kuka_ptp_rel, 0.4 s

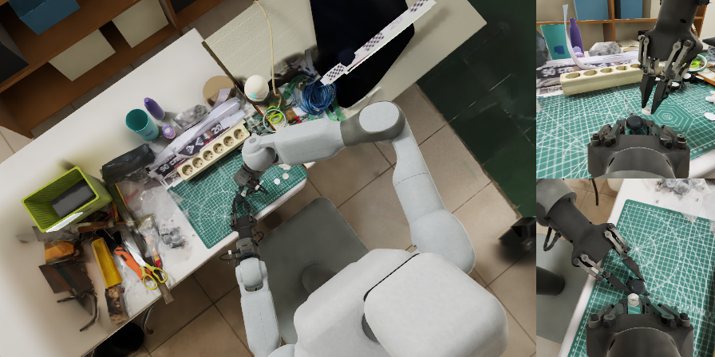R joints 16 67 -77 78 31 -28 -50, 449 48 39, -12 30 -95, 95 32 -1, 21. L joints 78 -70 -9 -99 -8 12 -1, 444 77 16, 83 -36 -42, -40 -92 0, 32. Camera 261 85 1481, 12 -9 -99, -59 -81 0

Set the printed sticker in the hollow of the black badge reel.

R: PTP_REL {A1 1.35, A2 2.62, A3 -2.60, A4 -0.76, A5 3.26, A6 -1.12, A7 2.32}
R: GRIP(16.6)
L: GRIP(28.4)
